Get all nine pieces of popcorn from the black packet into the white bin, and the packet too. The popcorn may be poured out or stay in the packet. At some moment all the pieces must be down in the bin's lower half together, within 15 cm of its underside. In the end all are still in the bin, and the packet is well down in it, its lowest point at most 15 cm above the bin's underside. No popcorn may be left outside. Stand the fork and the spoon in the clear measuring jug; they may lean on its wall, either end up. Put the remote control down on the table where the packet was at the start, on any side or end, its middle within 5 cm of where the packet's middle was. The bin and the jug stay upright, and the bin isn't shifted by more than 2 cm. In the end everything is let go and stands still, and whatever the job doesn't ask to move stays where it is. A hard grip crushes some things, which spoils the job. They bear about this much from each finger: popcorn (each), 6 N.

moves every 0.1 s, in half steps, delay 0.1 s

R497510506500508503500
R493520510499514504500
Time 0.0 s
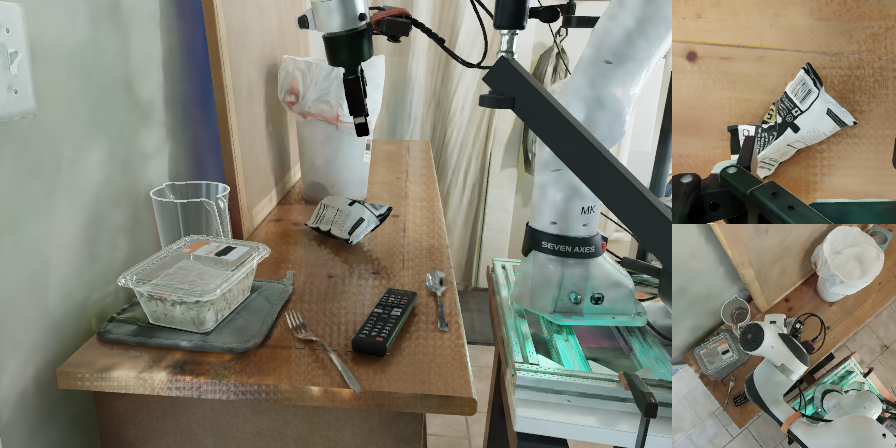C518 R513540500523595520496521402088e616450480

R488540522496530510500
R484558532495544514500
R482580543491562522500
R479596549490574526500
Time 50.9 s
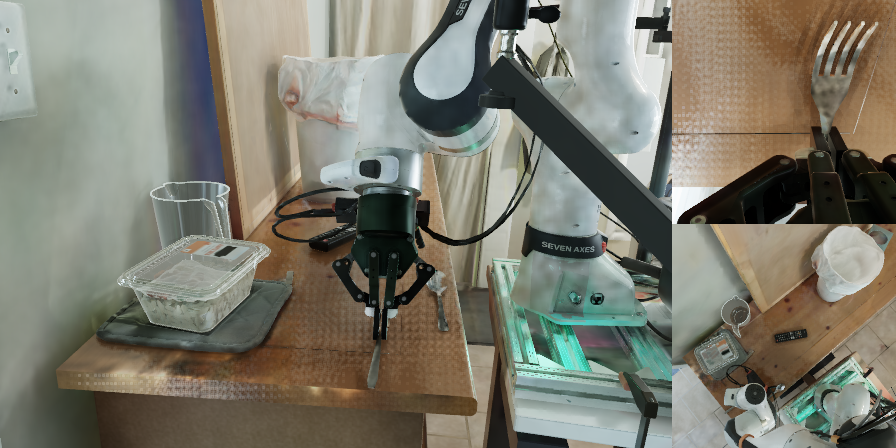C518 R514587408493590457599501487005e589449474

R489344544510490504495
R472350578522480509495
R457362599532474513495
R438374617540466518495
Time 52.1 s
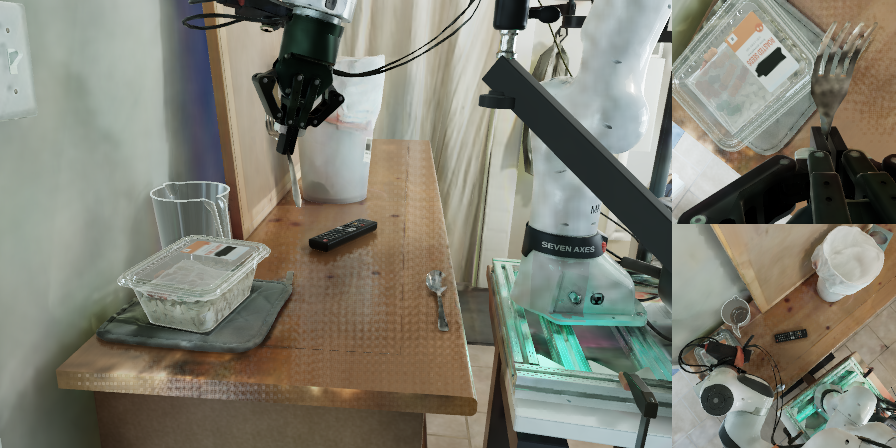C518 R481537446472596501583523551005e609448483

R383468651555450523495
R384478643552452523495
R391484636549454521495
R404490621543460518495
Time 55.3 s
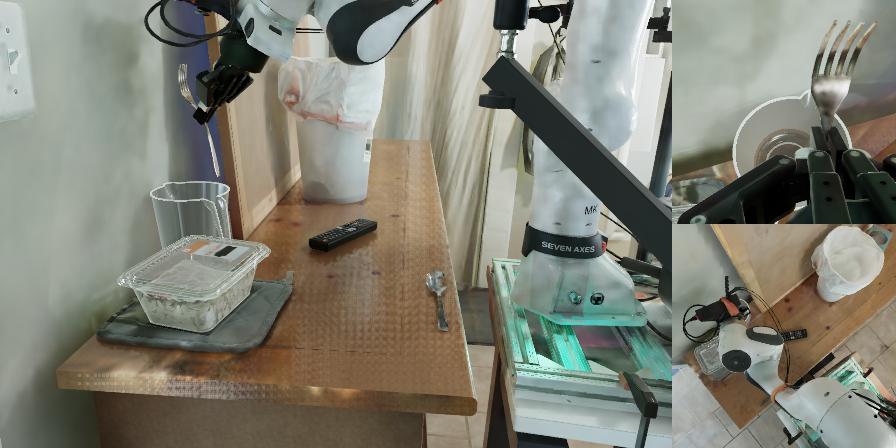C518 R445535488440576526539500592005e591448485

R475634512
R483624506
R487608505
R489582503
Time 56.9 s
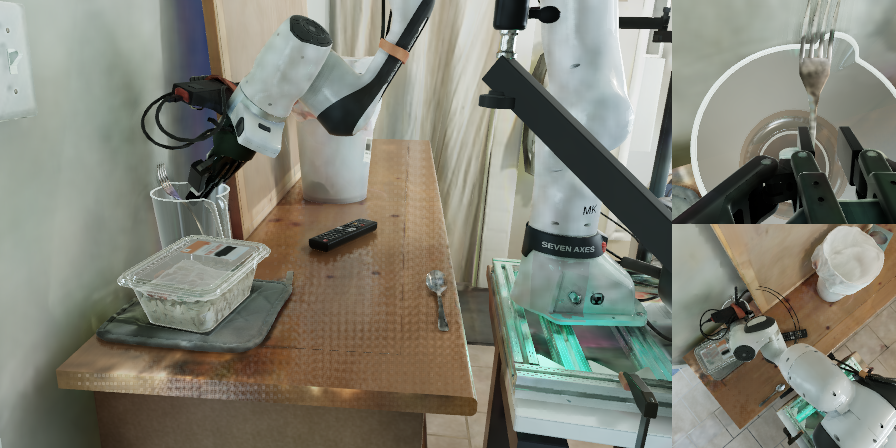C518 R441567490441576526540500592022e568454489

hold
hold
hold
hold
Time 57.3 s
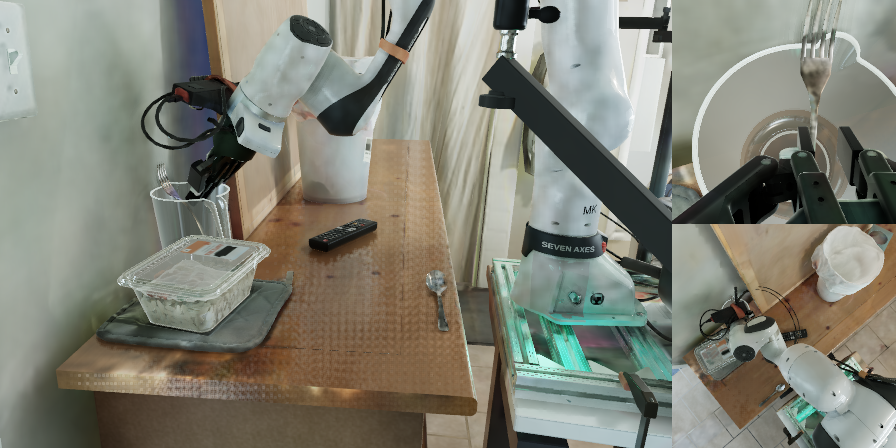C518 R441567489441576526540500592022e569454489

R514486497
R525470490
R550440481
R574412473
R605398463501506499500
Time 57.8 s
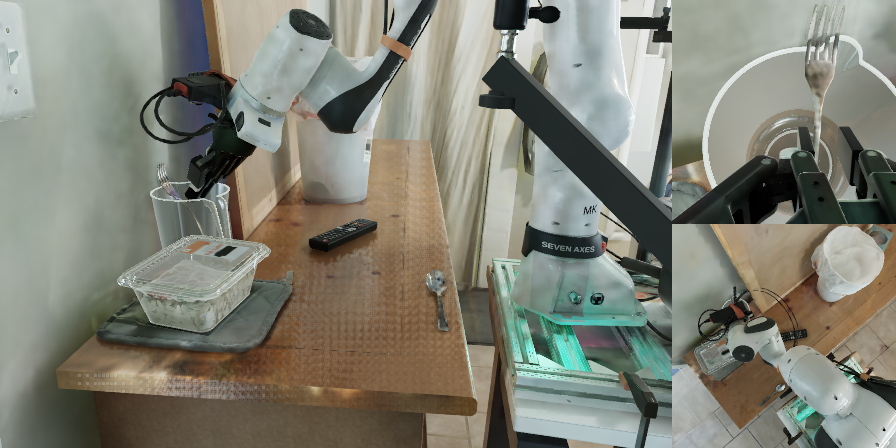C518 R441565488441577525540501592022e570453488

R627396459501512499500
R650418453501526496500
R665442448500536494500
R679468439498550493500
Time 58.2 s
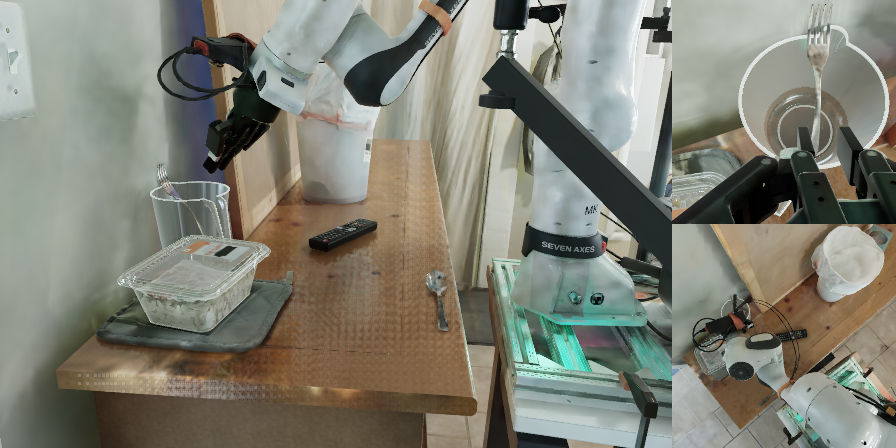C518 R453550479443578526545504589022e590449484

R684484433495562493500
R687494430495570493500
R684496430494574495500
R680496432493576496500
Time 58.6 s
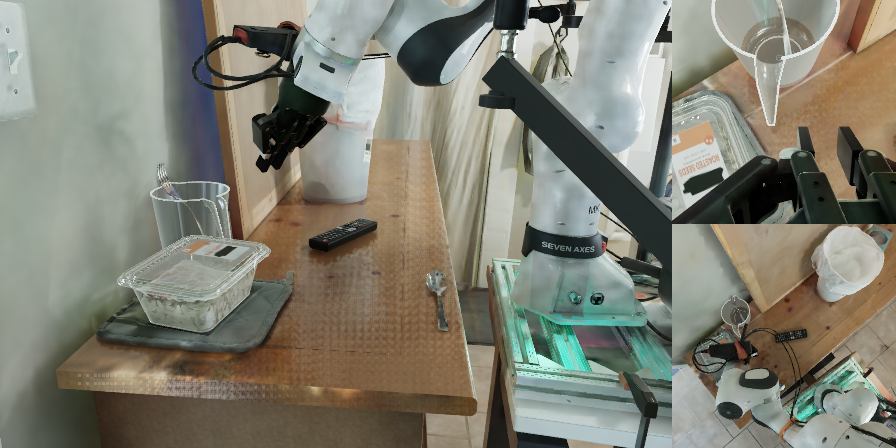C518 R478548466456582538568503573022e607448481

R676496433493576496500
R670506436493576496500
R663514435494574497500
R647536437496570496500
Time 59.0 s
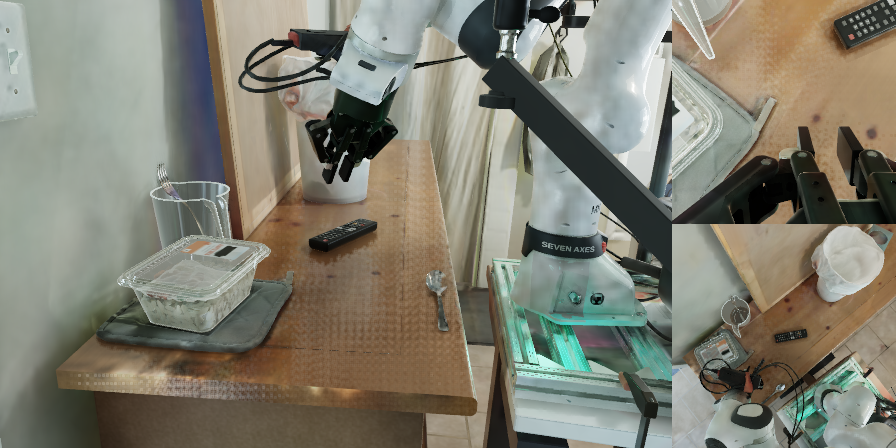C518 R503550453475586545590503543022e616450480

R636552441496566496500
R621580448497562497500
R610604454498558496500
R591618467500550494500
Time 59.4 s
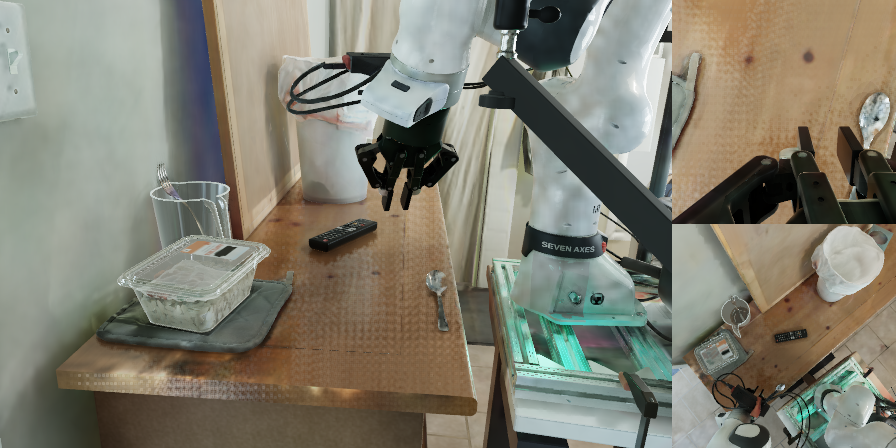C518 R523559442491588546599503514022e616450479

R575624474500542494500
R557610479500534497500
R546598483500528497500
R535572489500522500500
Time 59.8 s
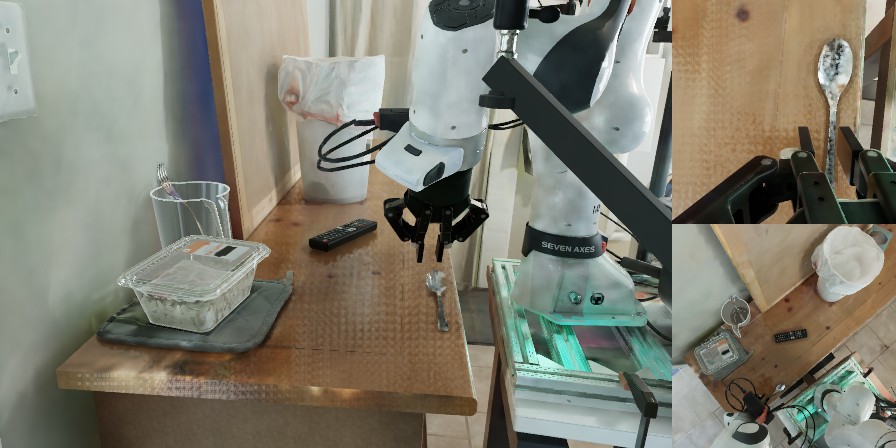C518 R534575437502589545600500495022e607449475

R525552493501516501500
R516530501501512501500
R509514505503508503500
R505504507503506503500
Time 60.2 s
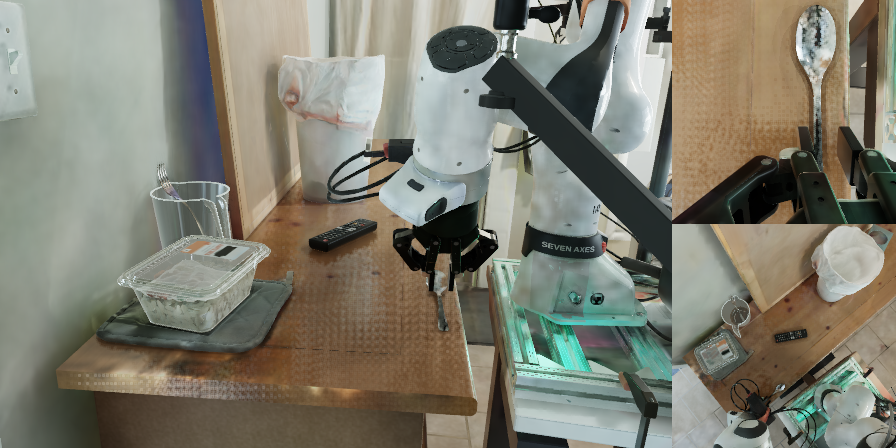C518 R537584435507590544599498488022e599449473

R503500508504504504500
R502500507504504504500
R502500507504504504500
R500500508
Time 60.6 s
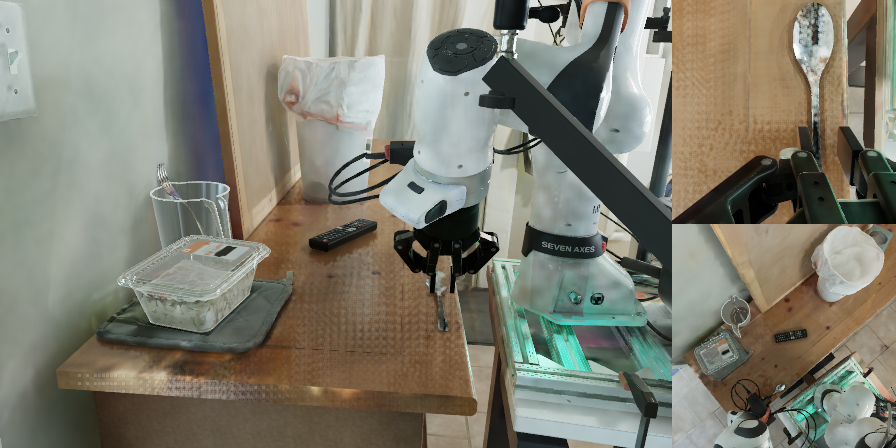C518 R538584435507590544599498487022e599449473

R499498510
R499498510
R500498508
R499496507
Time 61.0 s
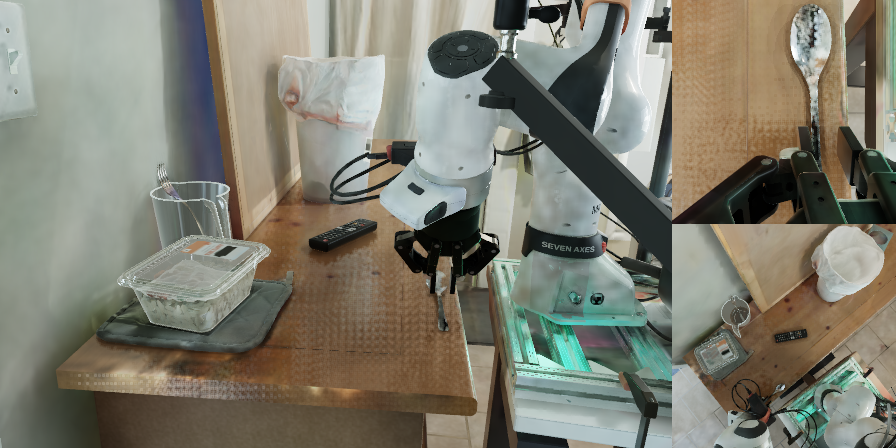C518 R538584435507589544599499486022e599449473

R499496504
R499496504
R500496503
R500496503
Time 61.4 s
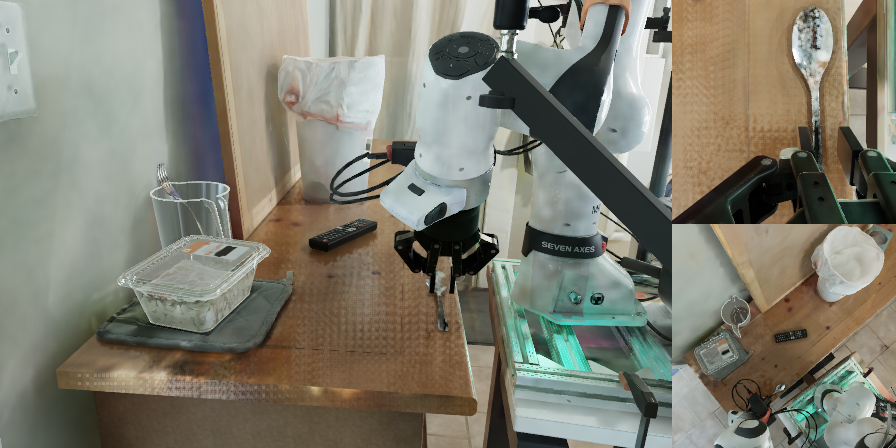C518 R538584436507589545599500486022e599449473

R500496503
hold
hold
hold
hold
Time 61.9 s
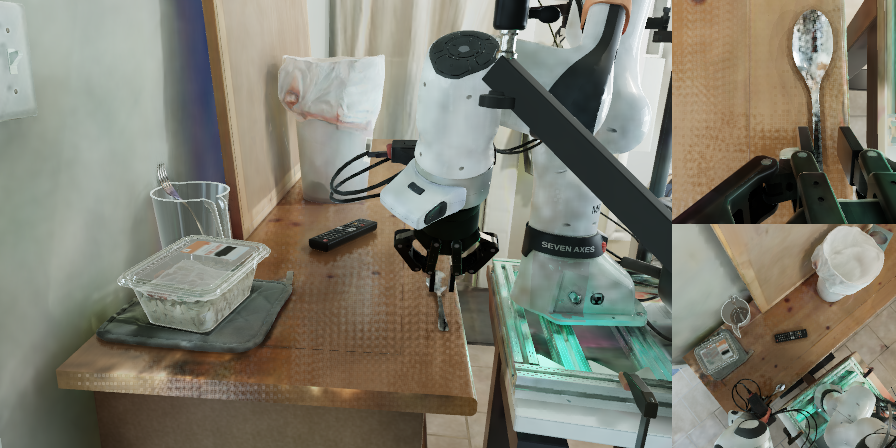C518 R538584436506589545599500486022e599449473

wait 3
R501512501
R500524503
R500536506
R500546503
R499548499
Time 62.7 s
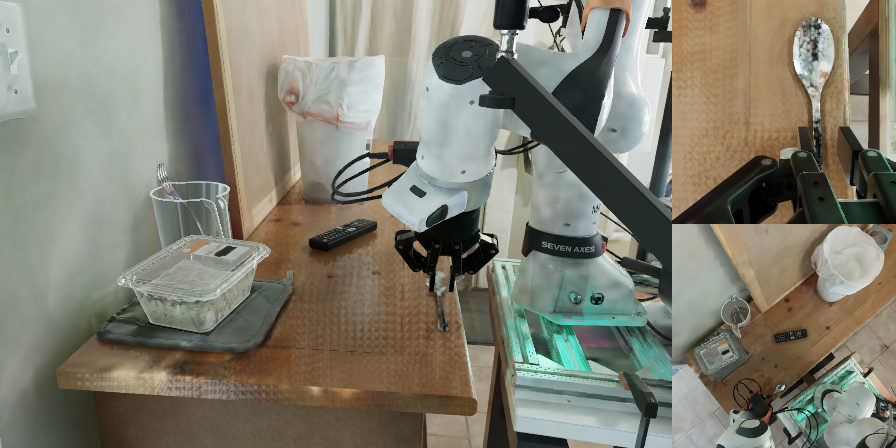C518 R538585438506588547599501487022e599449473

R498546496
R497536492
R497528489
R495522487496500499478
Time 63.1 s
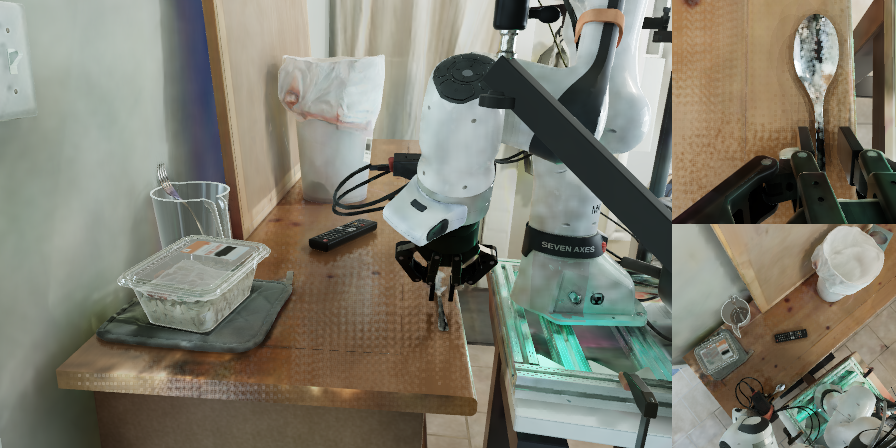C518 R538589439505588547599501487022e596449472

R495518487494500500478
R495516487494500500481
R497516489496500499491
R498494490496502499494
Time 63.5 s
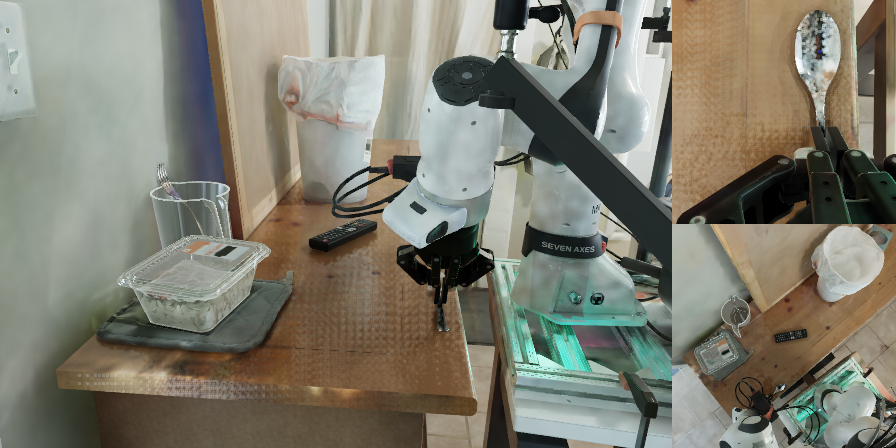C518 R538590439505588547599501488006e596449472

R498472490496502499494
R497430492494502500494
R494386495494504500494
R476352508493512507494
R461334519489518515494
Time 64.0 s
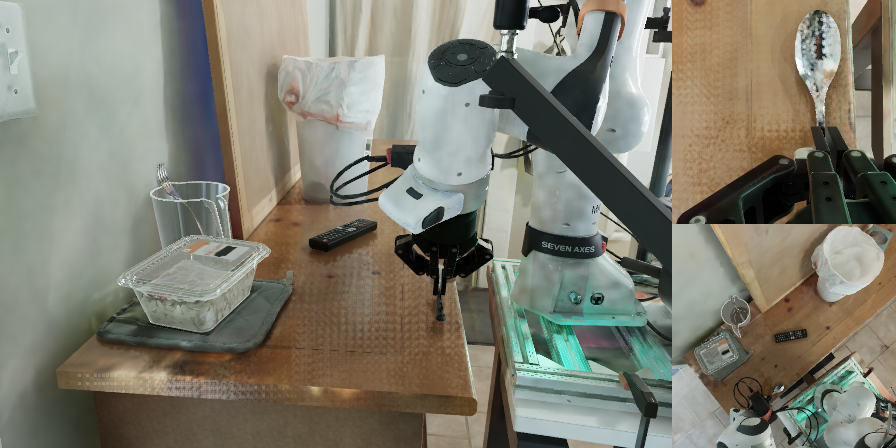C518 R536584438506589545599501484006e601449473

R438338532483534528494
R420348543476546535494
R400360555471558541500
R391370560468566547500
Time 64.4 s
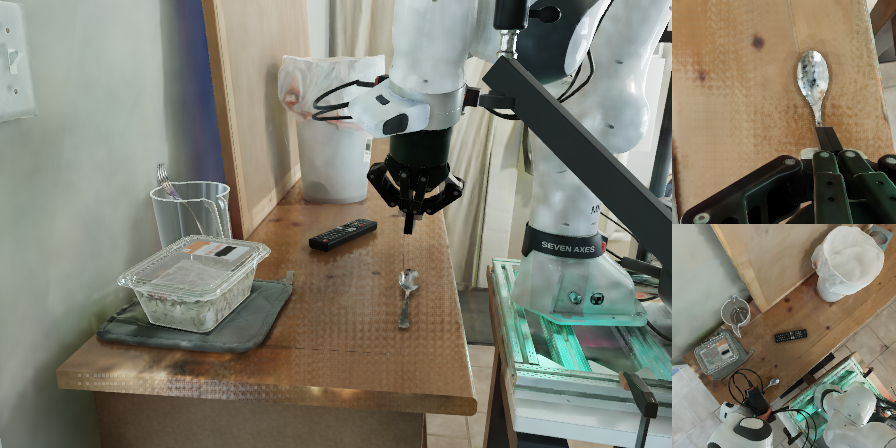C518 R524562442499593538593515467000e616450477

R381384559465570550500
R500500500500500500500
R500500500500500500500
R515512487501494496500
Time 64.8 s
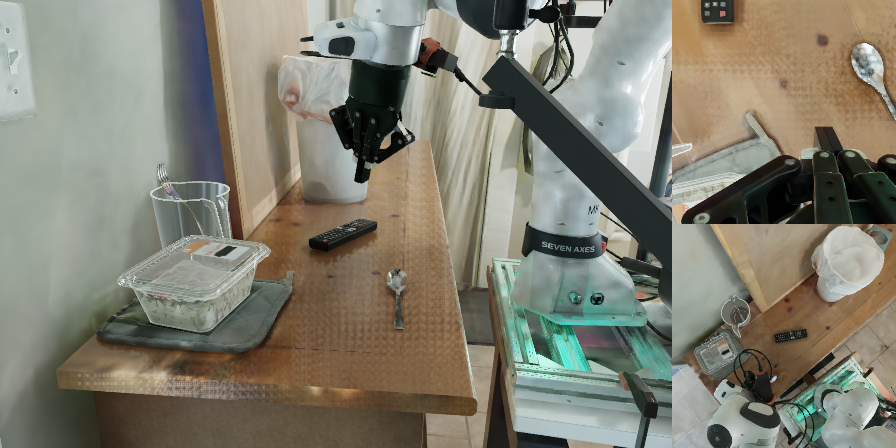C518 R511551450490595530580526445000e623452478

R500494497
R497490500
R500490500
R500490500
R500492500
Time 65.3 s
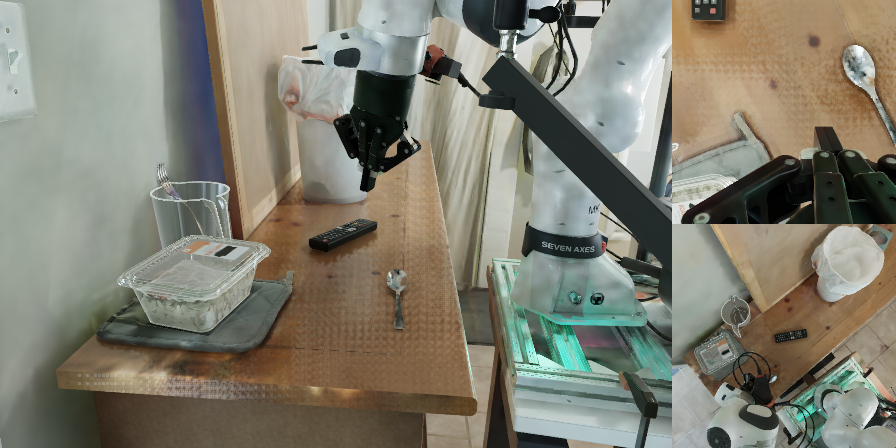C518 R512552449490595531580526446000e623452477

R501492499
R503492497
R504494496
R504496496
